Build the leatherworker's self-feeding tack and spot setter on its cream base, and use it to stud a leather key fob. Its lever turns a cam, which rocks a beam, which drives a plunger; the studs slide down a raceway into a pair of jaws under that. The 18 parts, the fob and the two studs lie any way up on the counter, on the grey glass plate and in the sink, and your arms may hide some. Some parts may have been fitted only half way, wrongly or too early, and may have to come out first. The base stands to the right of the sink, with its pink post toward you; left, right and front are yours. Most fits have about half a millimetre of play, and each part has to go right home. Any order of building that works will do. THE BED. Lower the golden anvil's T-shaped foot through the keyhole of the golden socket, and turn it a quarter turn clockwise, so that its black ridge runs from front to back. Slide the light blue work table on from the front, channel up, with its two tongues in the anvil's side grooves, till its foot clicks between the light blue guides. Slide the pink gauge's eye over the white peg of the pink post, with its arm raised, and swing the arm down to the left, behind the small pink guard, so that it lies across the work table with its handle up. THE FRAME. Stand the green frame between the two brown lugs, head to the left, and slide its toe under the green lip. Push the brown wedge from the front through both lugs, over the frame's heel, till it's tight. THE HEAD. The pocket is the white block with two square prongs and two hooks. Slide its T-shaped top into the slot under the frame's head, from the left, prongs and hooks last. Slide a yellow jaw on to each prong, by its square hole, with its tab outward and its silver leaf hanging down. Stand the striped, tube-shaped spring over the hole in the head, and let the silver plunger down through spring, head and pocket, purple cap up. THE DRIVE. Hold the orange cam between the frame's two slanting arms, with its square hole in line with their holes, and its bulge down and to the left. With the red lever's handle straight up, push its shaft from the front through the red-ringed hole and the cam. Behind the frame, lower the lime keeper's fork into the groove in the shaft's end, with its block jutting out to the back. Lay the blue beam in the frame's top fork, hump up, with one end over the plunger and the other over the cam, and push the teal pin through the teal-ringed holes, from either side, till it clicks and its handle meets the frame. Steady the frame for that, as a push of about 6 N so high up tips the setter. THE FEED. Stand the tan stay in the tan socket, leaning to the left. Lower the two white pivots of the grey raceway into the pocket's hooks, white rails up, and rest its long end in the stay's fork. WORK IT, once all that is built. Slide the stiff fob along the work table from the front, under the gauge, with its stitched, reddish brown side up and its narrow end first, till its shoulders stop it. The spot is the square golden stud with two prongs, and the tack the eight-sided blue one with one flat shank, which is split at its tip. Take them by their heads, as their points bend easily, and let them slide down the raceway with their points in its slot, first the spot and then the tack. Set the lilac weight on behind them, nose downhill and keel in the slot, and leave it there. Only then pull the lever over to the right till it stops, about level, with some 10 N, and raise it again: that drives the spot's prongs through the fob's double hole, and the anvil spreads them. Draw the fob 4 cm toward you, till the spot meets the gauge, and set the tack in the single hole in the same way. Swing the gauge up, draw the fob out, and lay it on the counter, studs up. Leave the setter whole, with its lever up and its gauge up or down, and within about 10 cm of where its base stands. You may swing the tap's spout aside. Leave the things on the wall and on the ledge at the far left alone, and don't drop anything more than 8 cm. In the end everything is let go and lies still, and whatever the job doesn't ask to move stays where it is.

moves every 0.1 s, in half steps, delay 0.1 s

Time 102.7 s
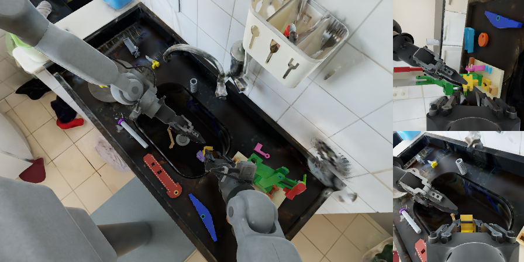C570 R511691303474572565594535500024e540584178 L506689309577540451466592520031e395588353

R507518478495514494490 L484490512e469500502
R514536454488528490490 L496496501e486506502
R500528459490518495490
R512528469490518493490
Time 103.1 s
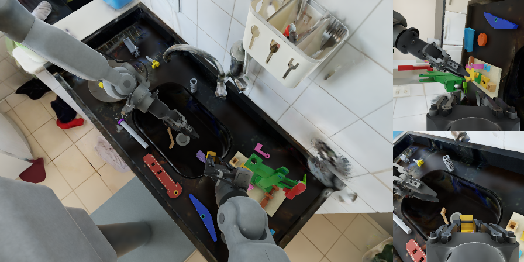C570 R513695298484576564595530488024e539584177 L502686312578540451466592520031e388586353

R539536472488528487490
R542546469483530488490
R546548473485530490490
R527532485490518493490
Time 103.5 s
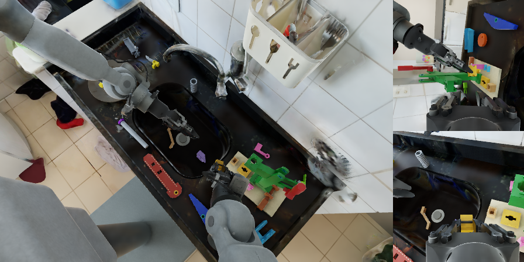C570 R522702293503581558592521466024e540585178 L502686312578540451466592520031e388586353

R530530486490518493490
R549534485488526490490
R533528489490518493490
R534522493489518491490
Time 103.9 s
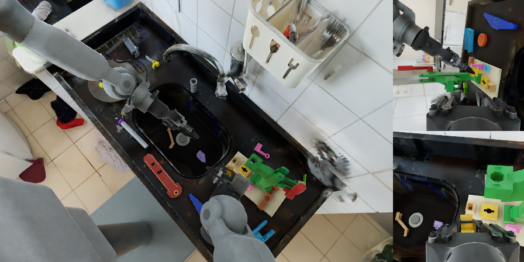C570 R530708290517585551586512451024e541586185 L502686312578540451466592520031e388586353

R550522492489524488490
R538518497492516491490e504514531
R527518505494508497490e505518523
R528518512496506498490
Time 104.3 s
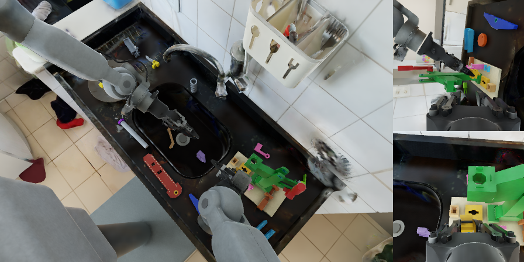C570 R538711288528586543580504440024e541587191 L502686312578540451466592520031e388586353

R529518514497506497490
R521516511497504497490
R517514506497504497490
R514510506
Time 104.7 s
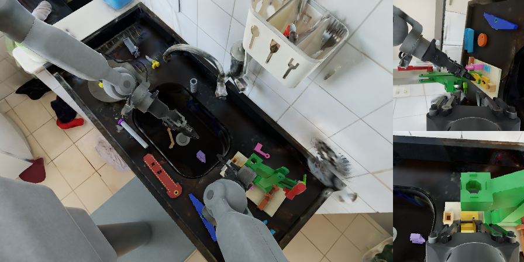C570 R543714291531586540577502436024e542589195 L502687312578540451466592520031e388586353

R511508506
R511508506499502499490
R510508505
R508508506499502499490
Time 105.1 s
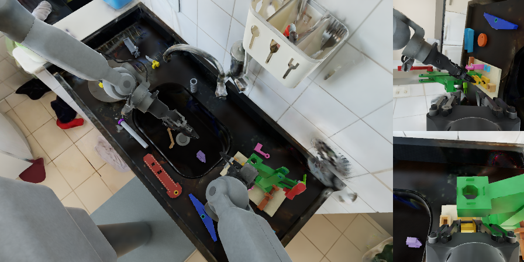C570 R546715292532586539576501435024e542589197 L502686312578540451466592520031e388586353

R510508505
R506504503
hold
hold
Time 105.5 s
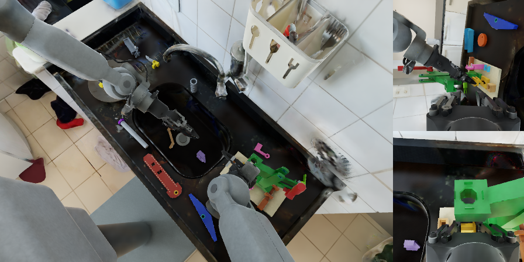C570 R547716292533586538575500434024e542590198 L502686312578540451466592520031e388586353

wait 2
R500508503
R503514506
R504516507501500499490
R504514507
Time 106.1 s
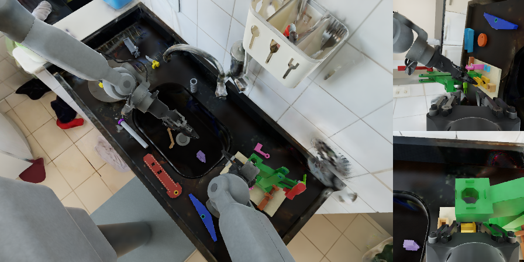C570 R548717293533586538576500434024e542591199 L502686312578540451466592520031e388586353

R500510503
R501508501
R501508501
R500508500
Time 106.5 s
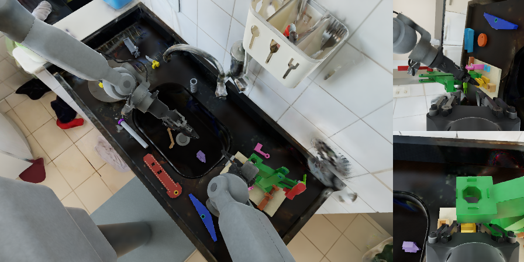C570 R548719294533586539576500435024e542592200 L502686312578540451466592520031e388586353

R500508500
R501508499
R501510499
R500508500
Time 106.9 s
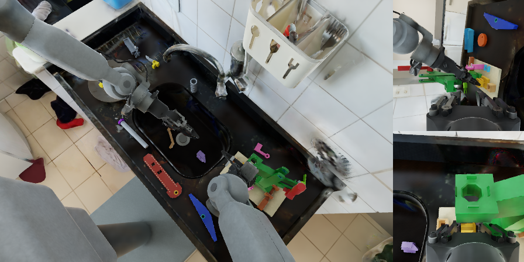C570 R548721294533586539575500434024e542593201 L502686312578540451466592520031e388586353

hold
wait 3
R500504500
R500506500
R500508500
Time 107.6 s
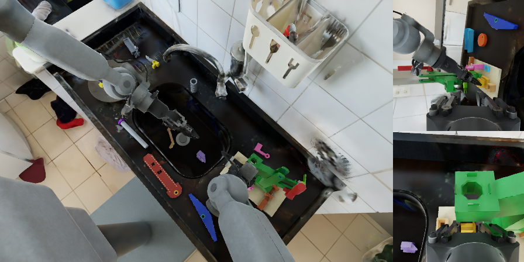C570 R548722294533586539576500434024e542594201 L502686312578540451466592520031e388586353

R500508500
R500506500
hold
R500502500500514500490
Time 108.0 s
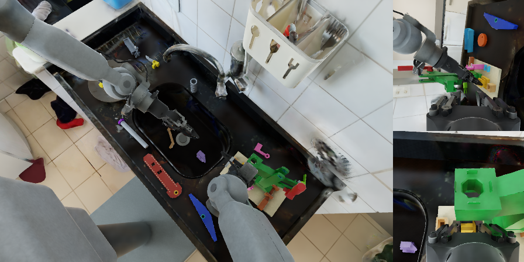C570 R548723294533586539576500434024e542594202 L502686312578540451466592520031e388586353

R500502500500530500490
R499502499499536499490
R499502499499534499490
R499502501499534501490
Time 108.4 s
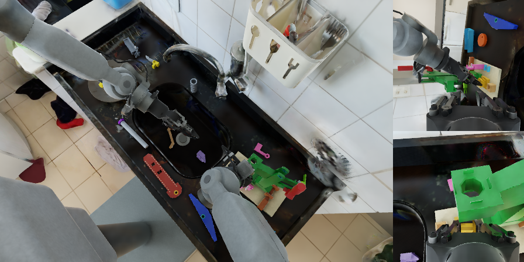C570 R548723293541586531561500420024e542597207 L502686312578540451466592520031e388586353

R499502501499536501490e501540521
R499502501500536500490e501550518
R499502501500536500490
R500502500500536500490
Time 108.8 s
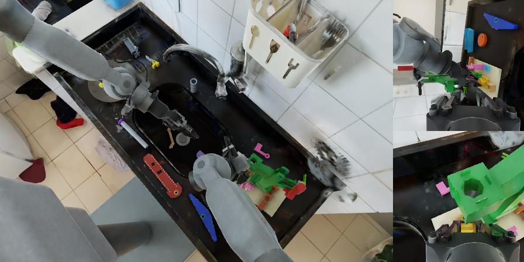C570 R548723293547586519538500408024e542604212 L502686312578540451466592520031e388586353

R499502501500536500490e495548521
R499502501500536500490e497554517
R499502501501538501490
R499502501500520503490
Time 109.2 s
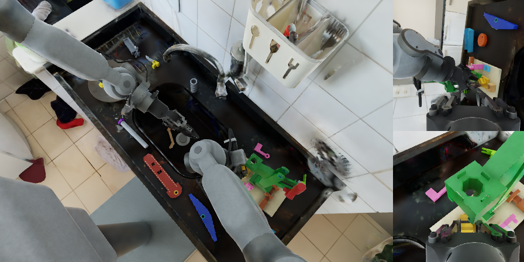C570 R548723292551586507513500401024e541611216 L502686312578540451466592520031e388586353

hold
hold
hold
hold
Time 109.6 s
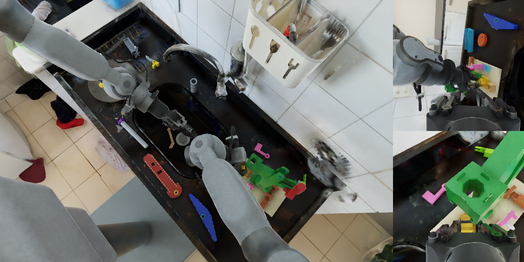C570 R548723293551586503507500400024e540613218 L502686312578540451466592520031e388586353

R500500500500500500514
R500500500500500500514
R500500500500500500513
hold
hold
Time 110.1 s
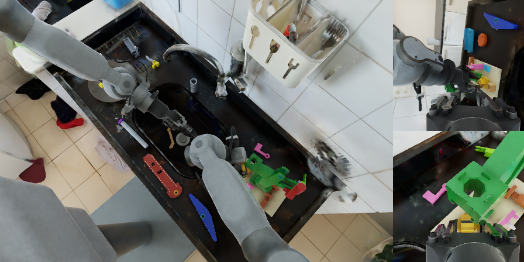C570 R548723293551586504508500400036e540613218 L502686312578540451466592520031e388586353

hold
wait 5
R493488501 L500500500500500500511
R486476499 L500500500500500500511
R473456500 L500500500500500500508
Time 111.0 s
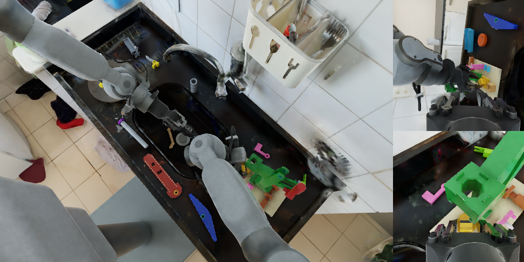C570 R548722292551586503507499400037e540612218 L502686312578540451466592520037e388586353

R466444502e502488493
R457446521506492492500e497488508
R450456538512484483500
R452470534508480485500
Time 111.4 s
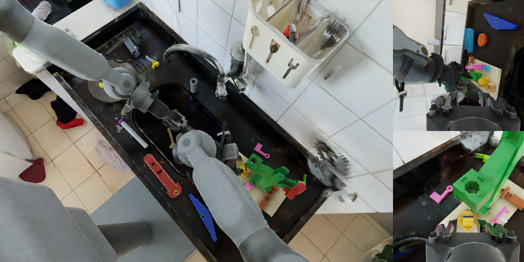C570 R541712294554584507510502400037e540609219 L502686312578540451466592520041e388587353

R457464521508478482500 L510510493487490504500
R464454511512476475500 L520520489477480508500
R464450506511470474500 L521528481473478509500
R473450503508470473500e482436525 L522526480473478509500
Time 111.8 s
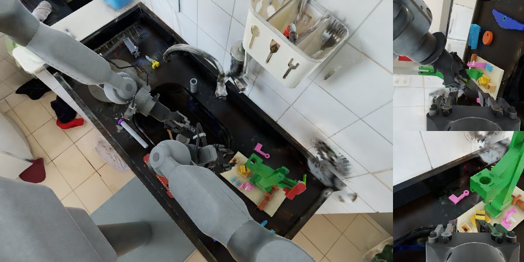C570 R534703299564573522526507404037e537603225 L505689311581537455462592506041e390590354

R490446512508470473500e482438519 L522526480473478509500
R499442525508468473500 L522524480473478509500
R507442534508470476500 L522526480473478509500
R510444540508470476500 L522526480473478509500e511546503
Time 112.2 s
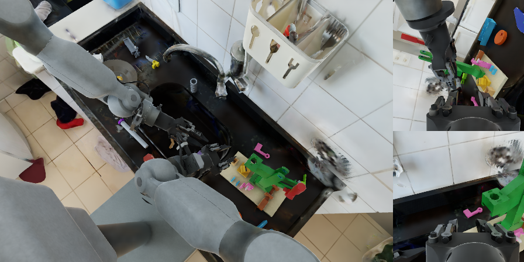C570 R532693303570559541546506412037e535593227 L510694308586534462457588481041e393597355

R510444540507470475500 L522524480473478509500e510548505
R507446537504470475500e508492479 L522524480470478509500
R507448529504470475500e517500462 L523524481471478510500
R512456513505472479500 L523524481473478509500
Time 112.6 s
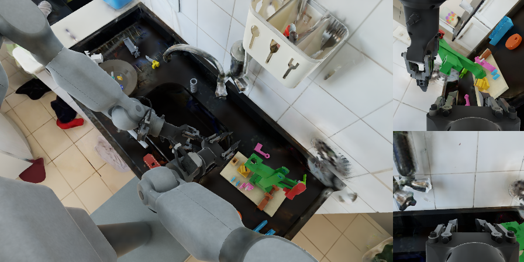C570 R534681312568544559566500425037e534587225 L514699305590533470457579457041e396606356

R522460488501470477500 L523522481474478508500
R534456472499472476500e528484395 L522526480473476509500
R544460454498472477500e532494361 L525524480473476509500
R550468440499474482500 L523524478471478507500
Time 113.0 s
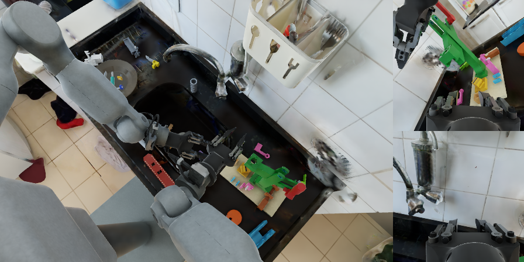C570 R536671312558532575581488442037e538584211 L519704303592534480462566435041e400614355

R546470435498474480500 L523524481471478507500e512550492
R535472440497474479500e495484360 L525524485473478509500e512552492
R513476458497474479500e490492386 L526522484473478509500
R498482469497476479500 L526522484474476508500
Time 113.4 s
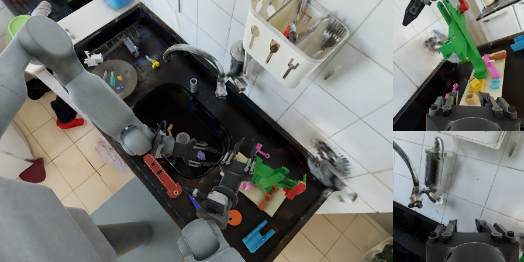C570 R541666303544526586589474462037e539580186 L523709299592537488470548418041e403623354

R475488482494472479500 L526524484474476508500
R464492487492472480500 L525526483471478507500
R462496489492474480500 L523522487474478508500
R465502489492476483500e490488477 L520520489479482506500
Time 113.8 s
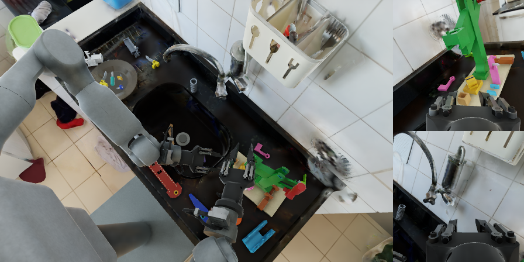C570 R535663300530524592589459482037e536576176 L528714297591541496483530406041e407631351

R471504492493482487500e492492480 L517514489483486505500
R481502491496486490500 L514512495487488504500
R481504491496488493500 L513508493489490502500e502524490
R486506491496492493500 L509508495491492503500e500522492
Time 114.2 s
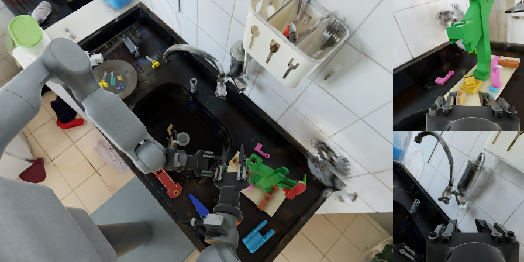C570 R529664298520525595587450495037e535574173 L531717295590544501492518402041e410636349

R486504494497494494500 L506508497494494503500
R486504494496494496500 L507506496494496503500
R489504494496492496500 L509506497493494501500
R487504495497492494500 L509506497493494501500
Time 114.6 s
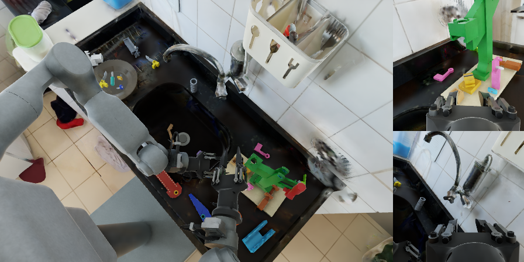C570 R527665297516527595585447501037e534573172 L532718294589546502496513401041e410639348

R492504497499494496500e499506487 L506506497494496503500
R494502497e501506486 L504500499
hold
hold
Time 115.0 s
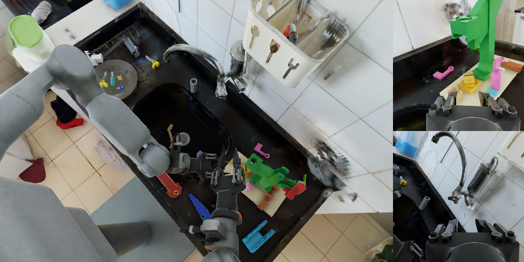C570 R525665296513527595583445504037e534573171 L533719294588547503498510400041e411640347

hold
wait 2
R482512489495488491500 L512510495489490502500
R463520477489476483500 L520522489479480506500
R471528475485472478500 L515516489484486504500
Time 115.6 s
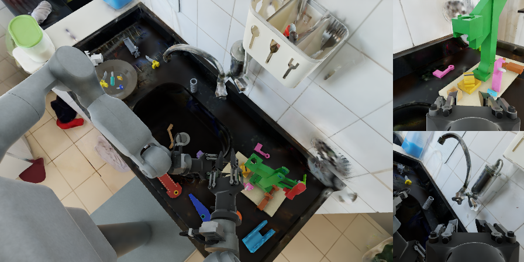C570 R522666295509529595581442510037e533572170 L534720293587549505503504400041e412641346

R481530479484472477500e488484484 L506504497496496501500
R505532490484474477500e492492488 L500500506
R523530501485476478500 L500500503
R538536506484474477500
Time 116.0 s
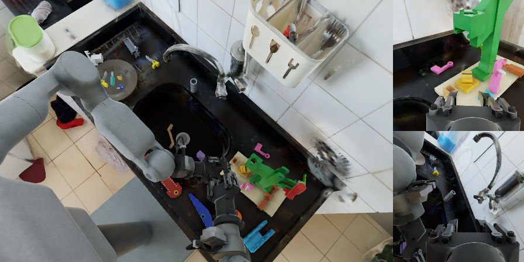C570 R519673291495540592567433533037e531569170 L535721292586550505506500400041e413644344

R542540507483472475500e503494524
R543544496483474475500e505502514
R540542487484476477500
R527544467481476477500
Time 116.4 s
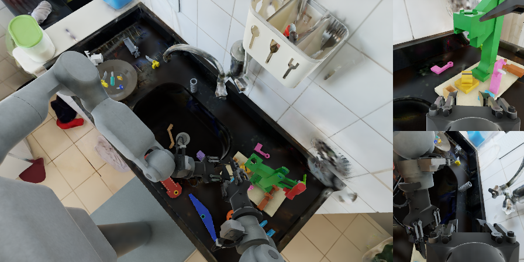C570 R525681291485552584547429553037e531567173 L535721292586550506506500400041e413644344

R517546454480476475500e496496493
R509544442481478477500e495502472
R511534441487482480500
R507524455489488485500
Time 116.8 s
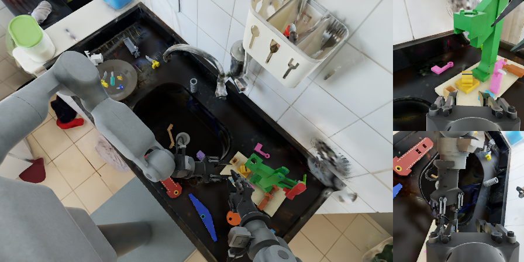C570 R528691281481566573524431568037e531566173 L535721292586550506506500400041e413644344

R507526452488488487500
R506530442484484482500e494510459
R508528447486486485500e495518447
R512516457492488486500
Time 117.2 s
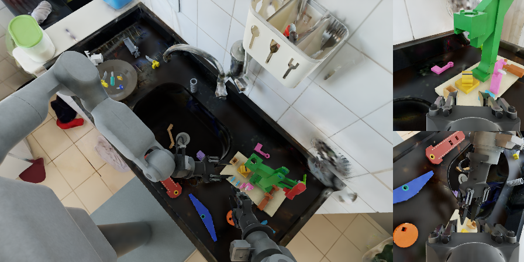C570 R529697270482575563508437577037e529565169 L535721292586550506506500400041e413644344

R515524445487486483500
R513524447488488484500e492510461
R515522445487488483500e491516452
R519520444488488484500
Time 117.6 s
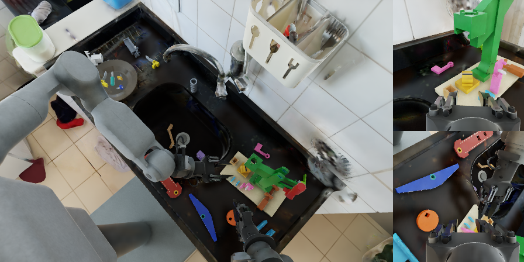C570 R532703259486583554493444583037e528566163 L535721292586550506506500400041e413644344

R516516452489488485500
R518520448485486481500e490504474
R518522443483482475500e490506471
R507516461484482474500
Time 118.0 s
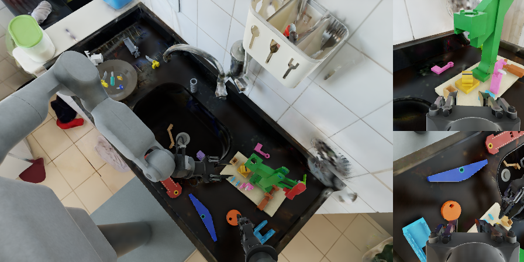C570 R536707247493589544477455587037e526567159 L535721292586550506506500400041e413644344

R495516472481482474500
R490512477480480472500e502494514
R491510478480480472500e505502509
R505504473484482474500
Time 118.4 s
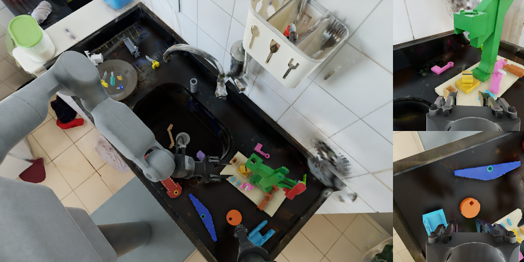C570 R537710240507595531459474587037e525565160 L535721292586550506506500400041e413644344

R517502465485484475500
R517500468488490484500
R514498474490492490500e495506483
R519498477493492490500e495514472
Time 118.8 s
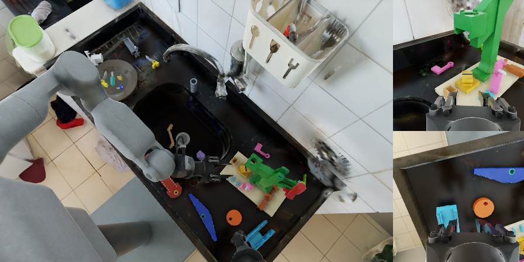C570 R540711235519595524448489585037e525563162 L535721292586550506506500400041e413644344

R515498484497496491500
R510500485497496494500
R509498486497496494500
R509498489497498494500e496510481
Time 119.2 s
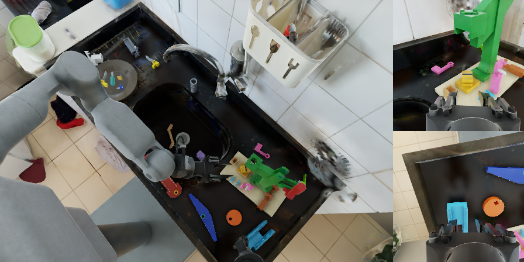C570 R543710231523595522444495583037e524565158 L535721292586550506506500400041e413644344

R507498490496498496500e498514477
R504500496
R507498496499498496500
R509498492
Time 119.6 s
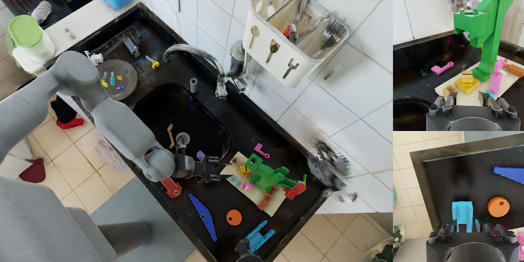C570 R545710229526594520443498582037e524566156 L535721292586550506506500400041e413644344

R502500493e498506489
Re499508490
hold
hold
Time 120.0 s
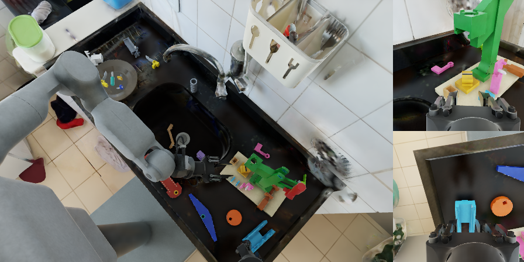C570 R546710228527594520443499582037e524567154 L535721292586550506506500400041e413644344

hold
L521496502
L539492504501498501500
L541488503
L533498500
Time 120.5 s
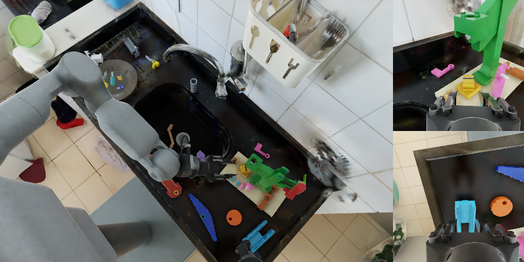C570 R546710228527594520443499582037e524567154 L540720293586551507507501400041e416644343

L527508500
L524508499
L518508499
L514508498
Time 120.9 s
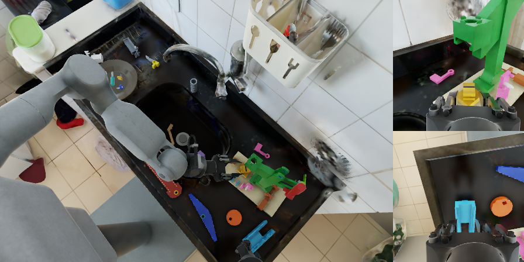C570 R546710228527594520442499582037e524567154 L545721294586550507508501400041e420644342

L513506496
L512508495
L512508495e502516490
L509510495e500516492
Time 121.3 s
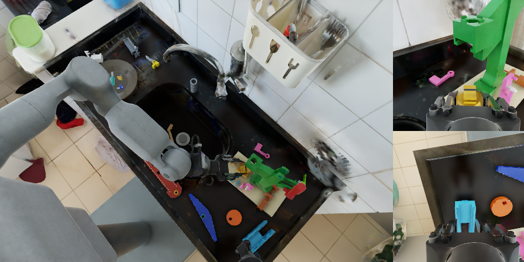C570 R545710228527594520442499582037e524567154 L548722294586550507508501400041e421645340

L504506496
L503502494
L502502493
L500502494
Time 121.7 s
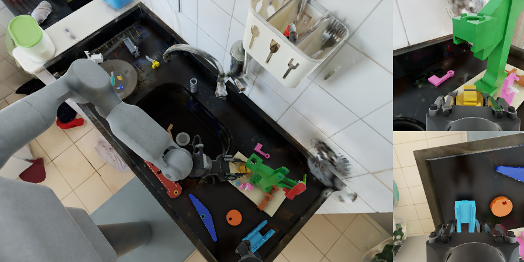C570 R545710228527594520442499582037e524567154 L549723294586550507508501400041e421646340

L500502494
L500502494
L499502496
hold
hold
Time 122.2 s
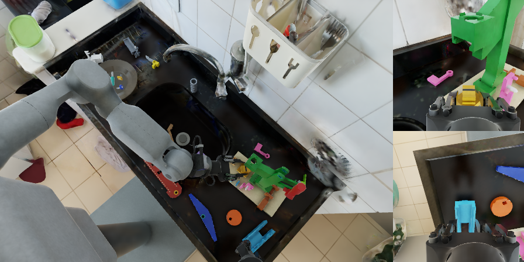C570 R545710228527594520442499582037e524567154 L549723294586550507507501400041e421647339

hold
L500500500499500501460
L500500500499500501460
L500498500500500500470
L500498500500500500477
